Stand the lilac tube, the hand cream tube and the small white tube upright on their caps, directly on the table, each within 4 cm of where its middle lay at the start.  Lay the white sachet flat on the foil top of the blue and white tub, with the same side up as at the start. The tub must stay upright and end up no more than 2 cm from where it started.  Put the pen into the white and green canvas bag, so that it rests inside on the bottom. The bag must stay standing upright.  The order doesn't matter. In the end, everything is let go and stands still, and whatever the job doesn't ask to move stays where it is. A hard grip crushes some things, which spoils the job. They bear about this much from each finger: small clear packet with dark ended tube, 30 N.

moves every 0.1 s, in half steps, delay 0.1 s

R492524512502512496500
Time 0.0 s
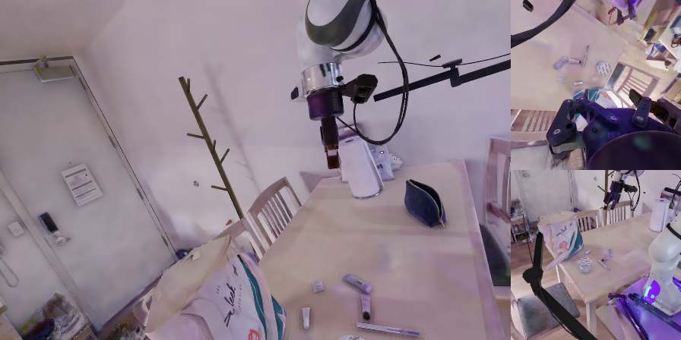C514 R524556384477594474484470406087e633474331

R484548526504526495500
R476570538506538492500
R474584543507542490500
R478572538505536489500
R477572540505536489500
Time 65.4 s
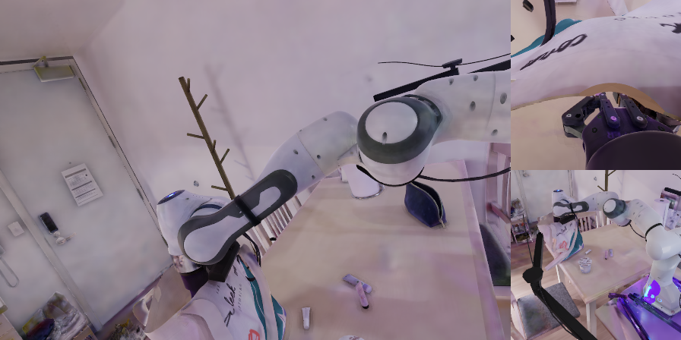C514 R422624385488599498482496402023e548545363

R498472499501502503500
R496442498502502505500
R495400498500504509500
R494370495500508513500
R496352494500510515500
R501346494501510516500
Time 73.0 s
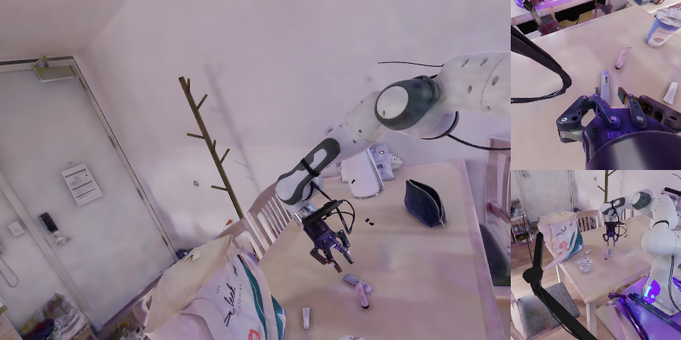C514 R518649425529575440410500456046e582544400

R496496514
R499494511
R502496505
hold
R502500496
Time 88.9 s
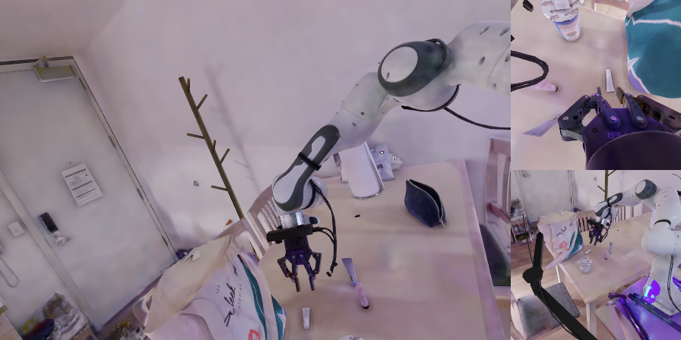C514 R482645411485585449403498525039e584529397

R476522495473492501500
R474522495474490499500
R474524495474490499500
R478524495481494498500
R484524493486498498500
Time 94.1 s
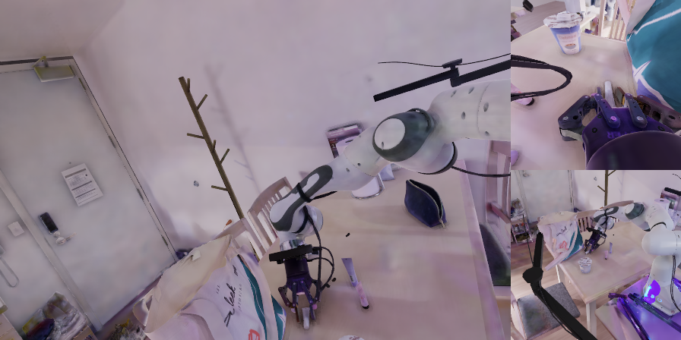C514 R476659400486560421401500517039e574561396

R500498500500500500461
R500498500500500500463
R500498500500500500473
R500500500500500500483
R500500500500500500484
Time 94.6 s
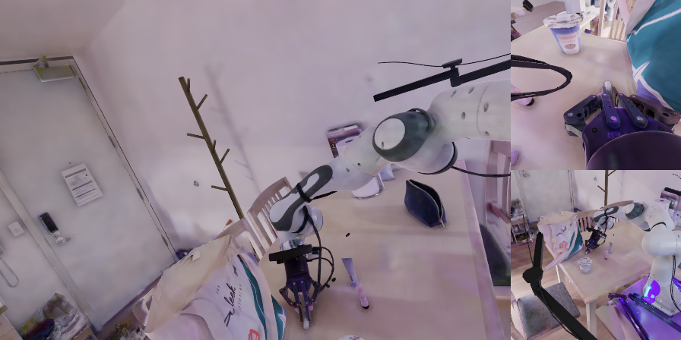C514 R476659400486560421401500517016e574559396

R500500500500500500484
R500500500500500500484
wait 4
R505476513503500499490
R507452527505500498490
R511422543514498498490
R516400551522494495490
R525394547531490490490
R533398539539486487490
R537414526547484484490
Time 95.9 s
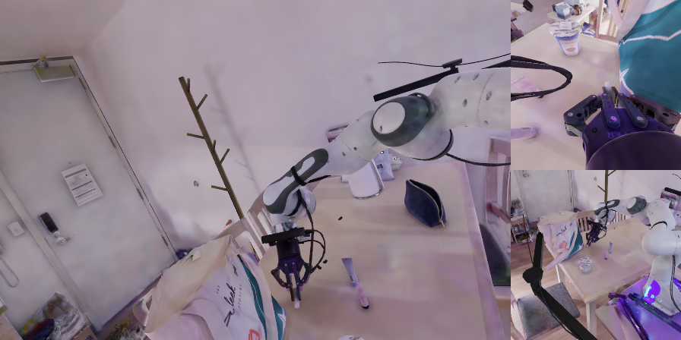C514 R474643409487569429401496514016e576548396

R538432517553484485490
R540450509555484486490
R544464505557482486490
R547474504556482488490
R544480505558482489490
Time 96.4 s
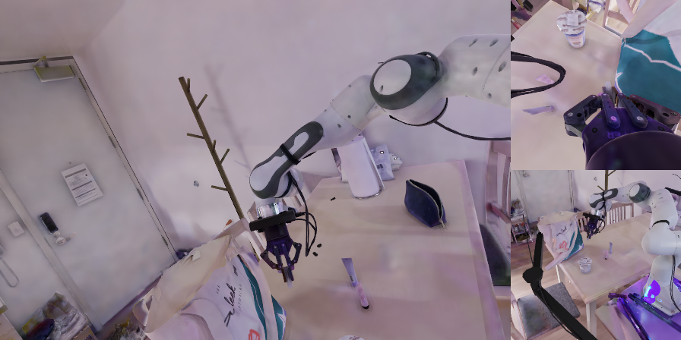C514 R474631411495587452400496503016e577528392

R542486504559484492490
R540490503558484493490
R537494501557482495490
R536498503558482498490
R532502502557482500490
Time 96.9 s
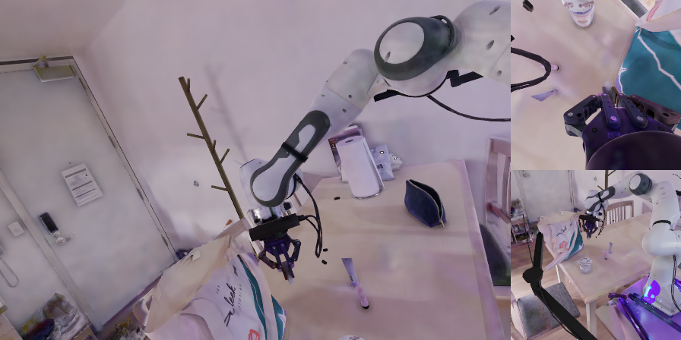C514 R475630411499598482401497490016e577514384

R529506500556482502490
R528510497556480503490
R524512496555480505490
R521516492552480506490
R518518490550480510490
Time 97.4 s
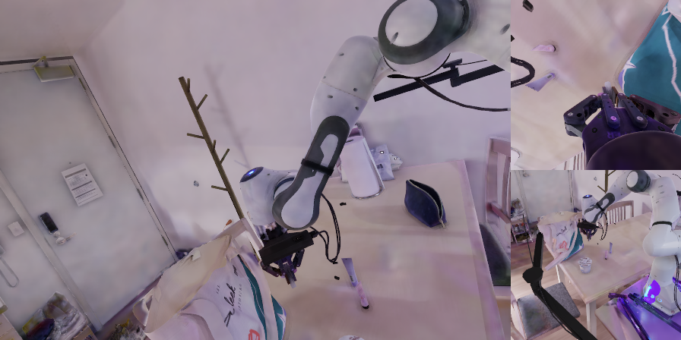C514 R476634411495599515403499477016e574506375

R516524490550480512490
R514528489547480513490
R513532486543480513490
R509536484536482512490
R507540485530484511490
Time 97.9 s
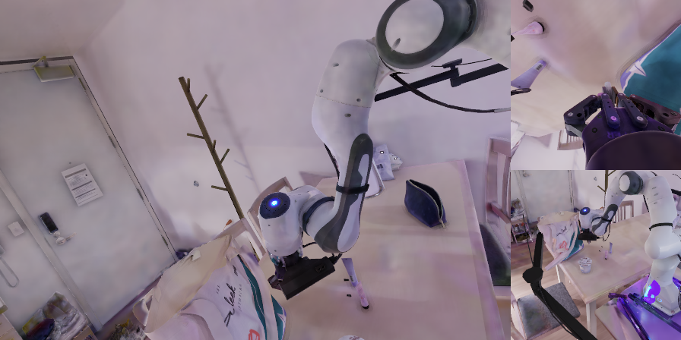C514 R476641410484589542406500465016e568505366

R504548486525486512490
R501556487520488509490
R501560489516490509490
R497554492510490507490
R494546495506492505490
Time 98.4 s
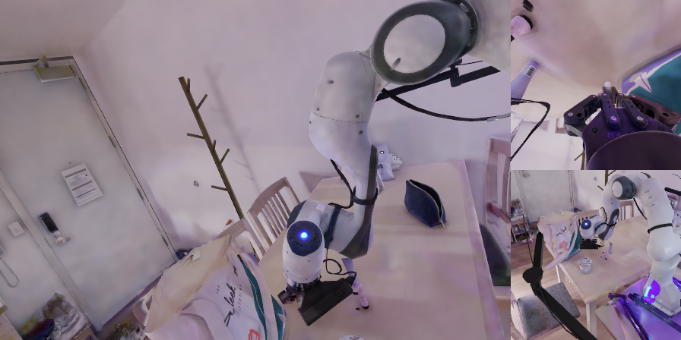C514 R477648409477581553409501459016e562508361

R493540497503494503490
R494534499503496503490
R495532498
R497530497
R497530497
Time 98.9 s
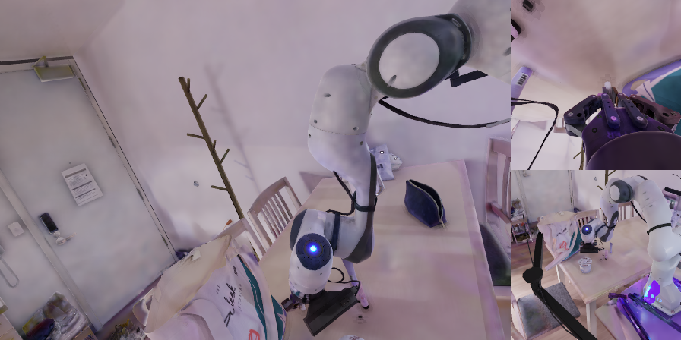C514 R476653409475580554409500459016e560512361

R497528497
R497524497
R499518497
R499514497
R499512497
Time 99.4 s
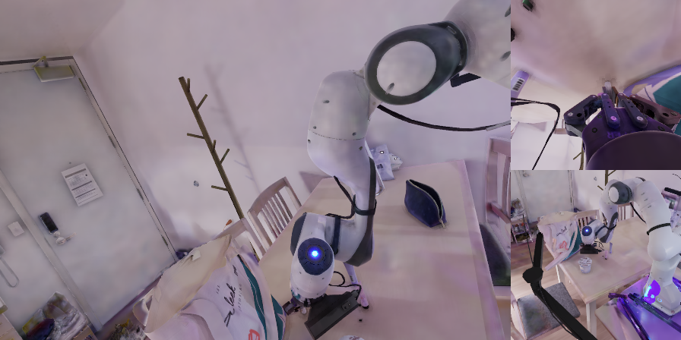C514 R476655409475580554409500459016e558514361

R500512496
R500512496
R500512496
R499508497
R498504499
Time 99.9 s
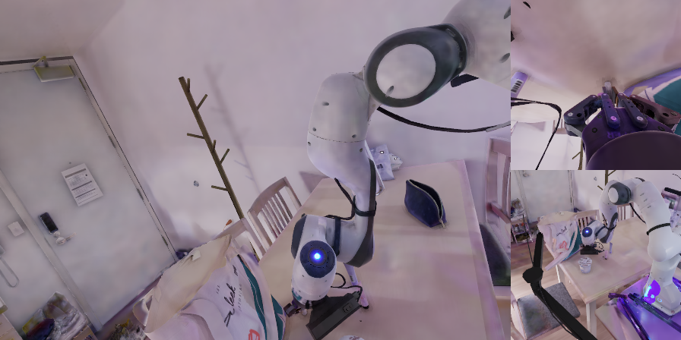C514 R476656408474580555410500457016e558514361

hold
hold
R503504499
R503504499
R503504499
R503504499
R503504499
R503504499
R503504499
R503502499
R503502499
R503502499
R503502499
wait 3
R503502499500500500532
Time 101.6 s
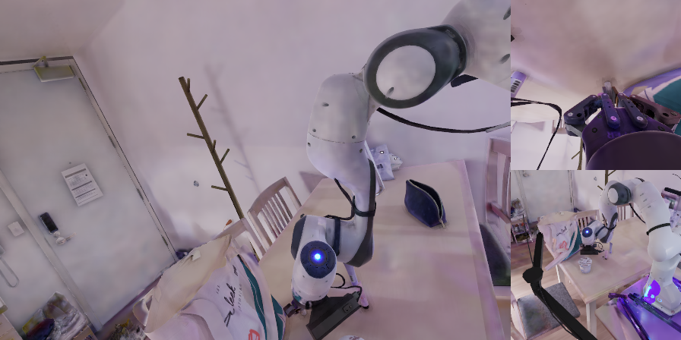C514 R476656409474580555410500457016e558515361

R503502499500500500532
R503502499500500500532
R497496501500500500523
R492486503502498501514
R491482505501498503505
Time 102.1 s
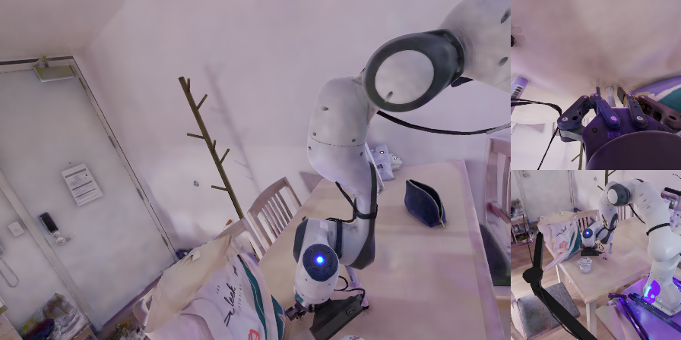C514 R477659408475580554410500457048e557515361

R492482503
R497486503
R499488502
R501492498
R503496497
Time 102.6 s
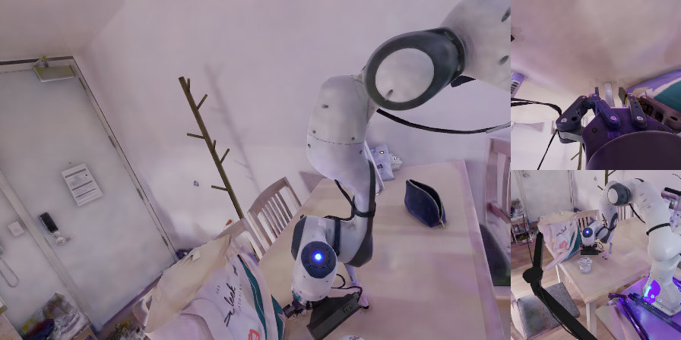C514 R475657409473580554410499456048e558515361

R504500495
R506500496
R512480483
R517458473
R522422457
R527396446499502497500
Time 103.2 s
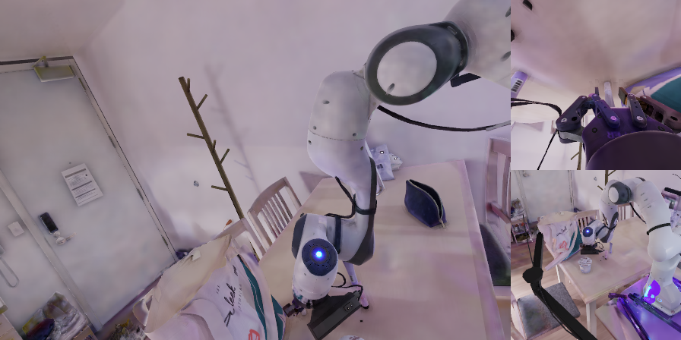C514 R476653406472580553410499456048e561510359

R532374444498502495500
R538362445497502492500
R541356453495502491500
R542354462493502490500
R540364474492502488500
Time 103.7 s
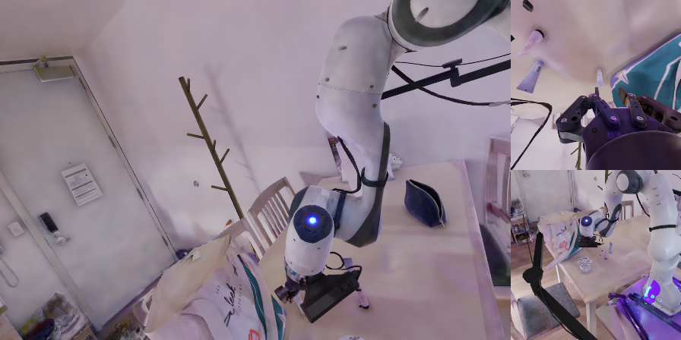C514 R478629396472582550410497456048e572495353

R537374486492502488500
R532418493494502489500
R528458497498502490500
R523490497498502490500
R519506498498504490500
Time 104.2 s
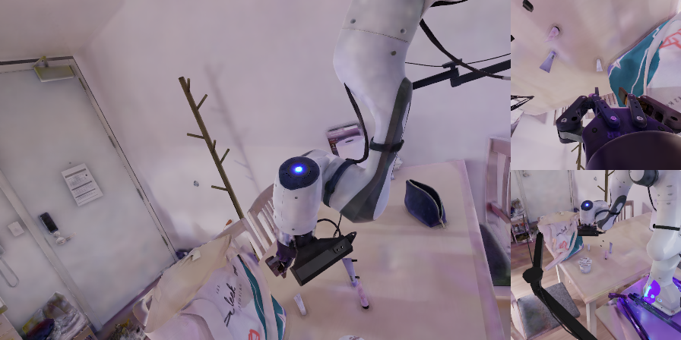C514 R481612395473584547411497455048e584485349

R512508499500504491500
R508506502499504493500
R504502502
hold
hold
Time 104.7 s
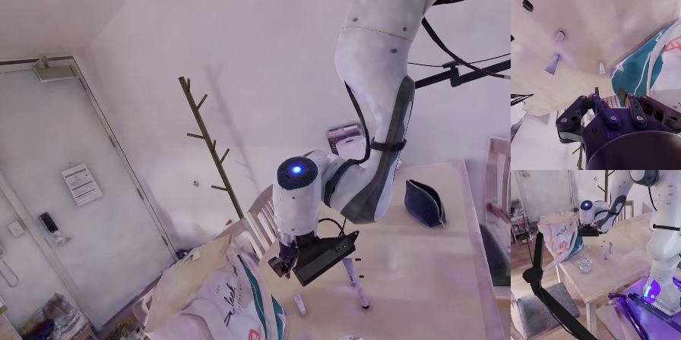C514 R483613394477585547410500457048e584485348

hold
R496500500
R496500500
R496500500
R496500500
R495500502
R497500501
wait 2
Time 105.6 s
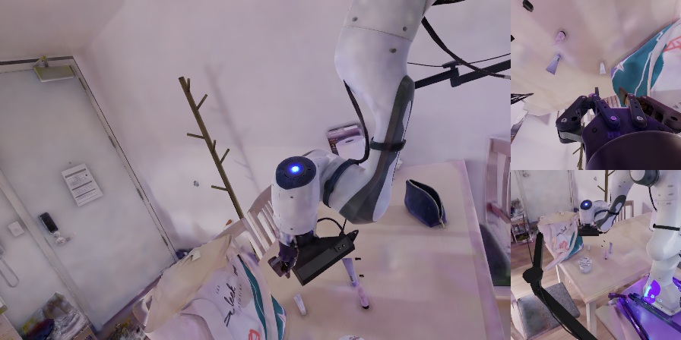C514 R483613395477585547410500457048e584485349

hold
hold
hold
hold
hold
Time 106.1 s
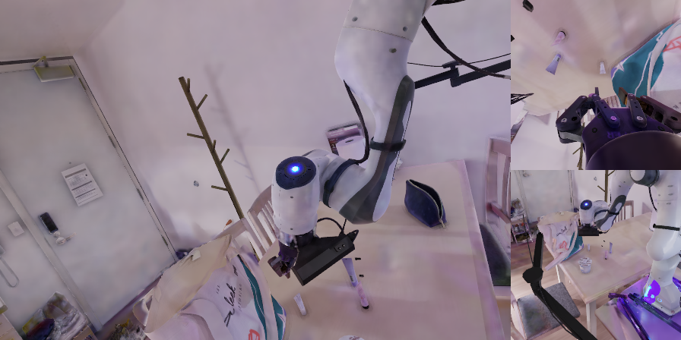C514 R483613395477585547410500457048e584485349

hold
hold
hold
hold
hold
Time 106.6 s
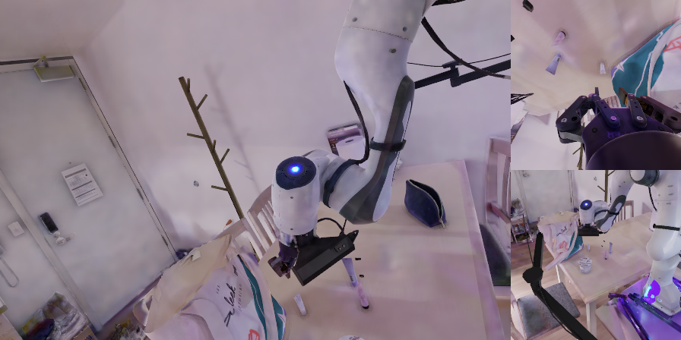C514 R483613395478586547410500457048e584485349

done
